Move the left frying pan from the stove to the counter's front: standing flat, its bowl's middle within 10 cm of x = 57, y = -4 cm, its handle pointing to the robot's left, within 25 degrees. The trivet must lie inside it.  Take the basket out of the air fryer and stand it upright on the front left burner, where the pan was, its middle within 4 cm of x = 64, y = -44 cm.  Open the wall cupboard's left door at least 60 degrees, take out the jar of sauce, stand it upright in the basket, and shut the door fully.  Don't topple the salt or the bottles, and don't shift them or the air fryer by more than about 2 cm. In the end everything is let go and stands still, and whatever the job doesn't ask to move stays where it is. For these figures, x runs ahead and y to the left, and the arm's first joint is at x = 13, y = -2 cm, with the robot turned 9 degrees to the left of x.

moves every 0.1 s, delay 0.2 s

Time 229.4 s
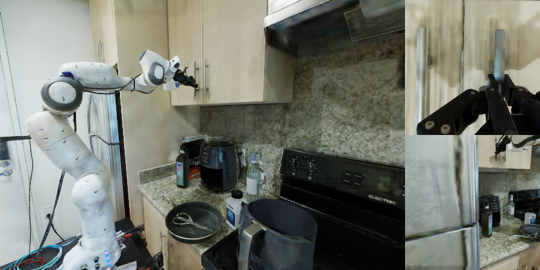C508 R491458522572535560436500577013e375484402

R498498498
R494498496
R482498489
R470498482
R453498474501502499490
R439498467
R428498466501502500490
R422498467
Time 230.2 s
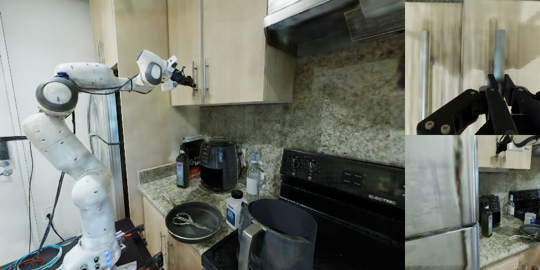C508 R486457519573535558438501578013e369486399

R419498472502501499490
R419498477
R419498483503500499490
R420498487503500499490
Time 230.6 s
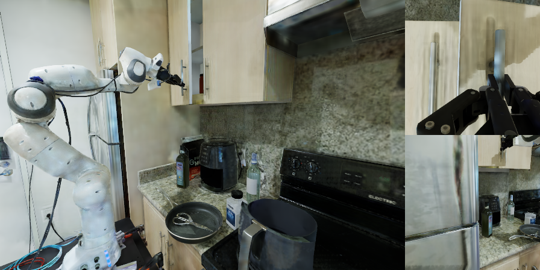C508 R467457510575536555441501580013e356493392

R421498493
R422498497502499499490
R423498503
R423498507502498500490
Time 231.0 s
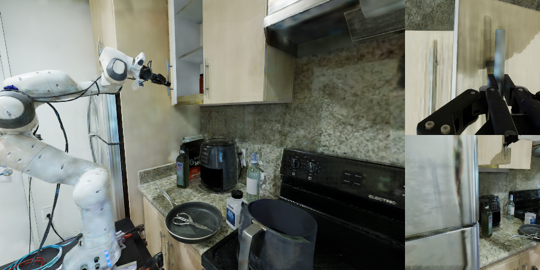C508 R450457506577535553443502582013e346500388

R424499512
R425499515502498501490
R427499520
R429499524501498502490
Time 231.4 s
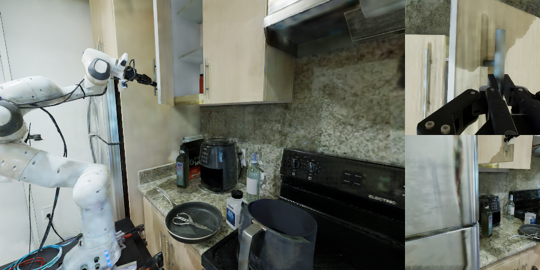C508 R427457506579534551445502584013e338508385

R433499528501499502490
R436499531
R445499531
R451499530500499502490
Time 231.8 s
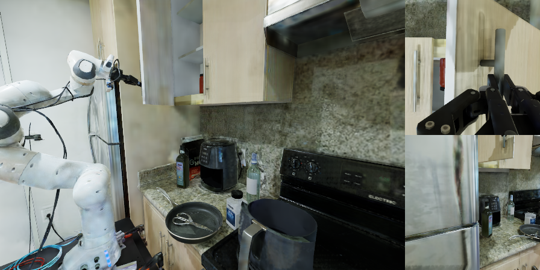C508 R407457511580533551446501584013e334512387

R464499525
R474499521
R485499515500498503490
R492499511500498503490
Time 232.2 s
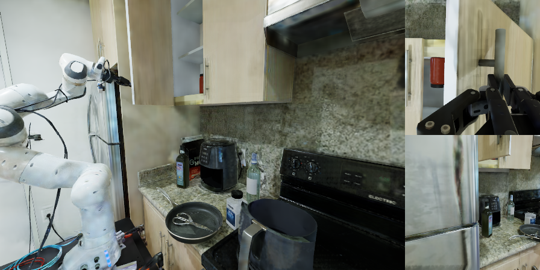C508 R395457517581532549447501585013e332513391

R495499509500498503490
R497499508500497503490
R497499508500497503490
R497499508500497503490
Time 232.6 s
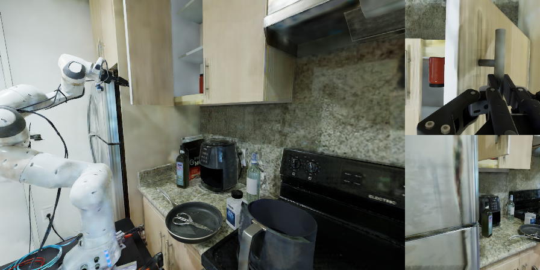C508 R394457518581532549448501585013e332513393

R498499507500497503490
R499499506
R500499506
R501499505
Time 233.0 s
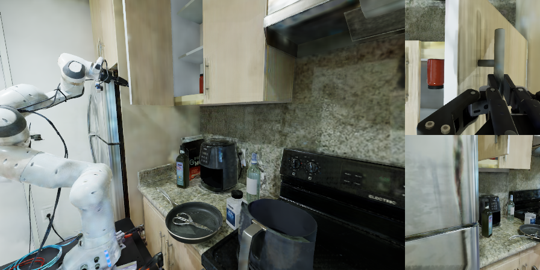C508 R393457519580533550447500585013e332513393

R501499505
R501499505
R500499506499498500515
R500499507499498500515
R500499507499498500515
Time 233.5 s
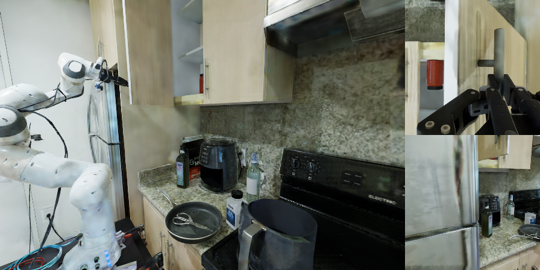C508 R393457519580534550447500585013e332513393

R501499505499499500507
R494499499
R486500493
R472501481
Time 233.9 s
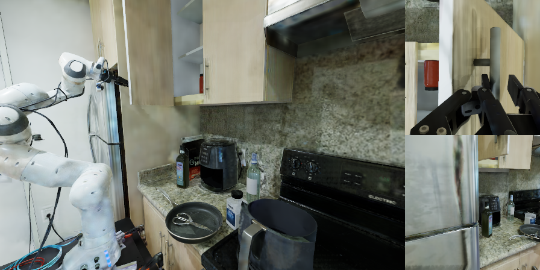C508 R392457520579534551446499584028e333512394

R461502471
R463502457499498500500
R471501448500497500500
R496497434500494500500
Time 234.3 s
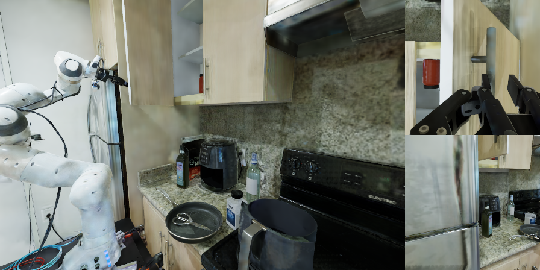C508 R386456518579534552445500584028e332513392

R518497425499492500500
R540497426498490500500
R552497432498489500500
R565496453498490500508
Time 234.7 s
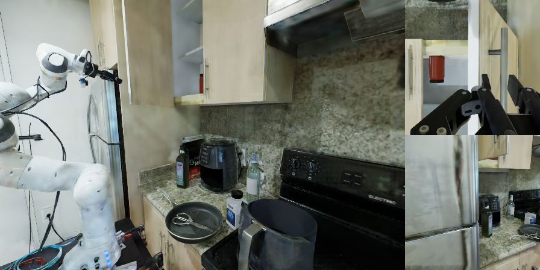C508 R383452502576534556441499581028e333516381

R574495471498491499508
R582493491498494499513
R586492506497495499508
R588490515497495499513
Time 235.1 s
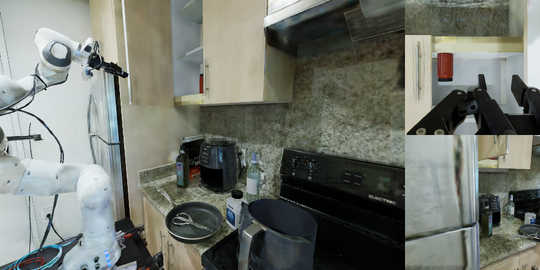C508 R403446488569535564433497574038e340514370

R589488519496495499507
R589486520496495500512
R587483520496495500507
R584481524497496500515
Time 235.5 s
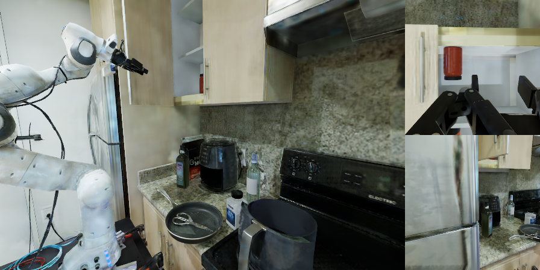C508 R430443493566536565431498572051e349504374

R582481529497498499510
R577484539497501499515
R575486547497503499508
R569489555497507498513
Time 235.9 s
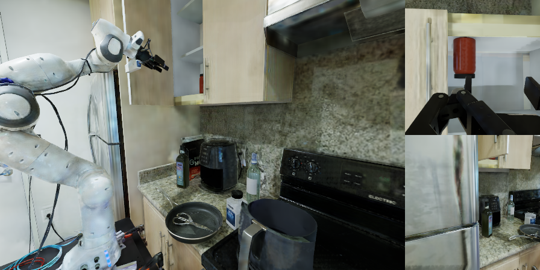C508 R452438499565538566430497571066e360494381

R565490560498510498506
R554492560499512499509
R545493558500512499500
R535493549501511499505
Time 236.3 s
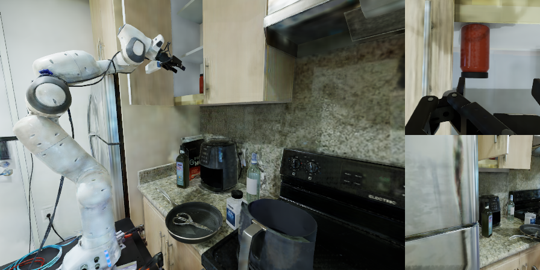C508 R474437516570540559436500577081e375485398

R527493541501509500500
R518494529500507500500
R511494520500505500500
R504495511499504500500
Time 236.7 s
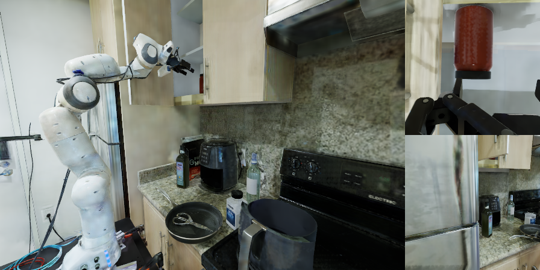C508 R485437530576539552443500582086e386482410

R498496505
R494498502
R493499501
R492501501
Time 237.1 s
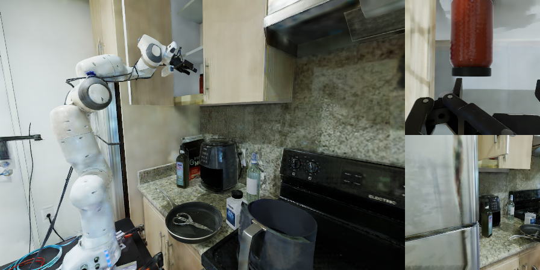C508 R488435533577539551445499584086e392482414

R493502501
R494503501
R496502500
R498502499
